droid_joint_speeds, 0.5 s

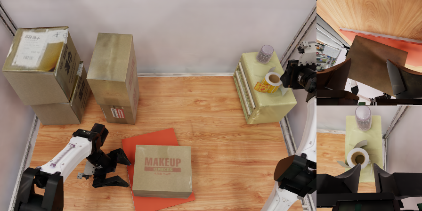R joints -24 126 137 -48 -23 -17, 545 -483 272, 82 6 -57, 8 -100 1, 34. L joints -14 101 63 -65 31 -104, 229 127 79, -31 -45 -83, 94 -2 -34, 87. Camera -6 -5 1027, 49 1 -87, 0 -100 -1

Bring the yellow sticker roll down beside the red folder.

[0.07, 0.30, 0.30, -0.08, 0.12, -0.02, 0.60, 0.09, -0.25, 0.08, -0.06, -0.13, 0.46, 0.08]
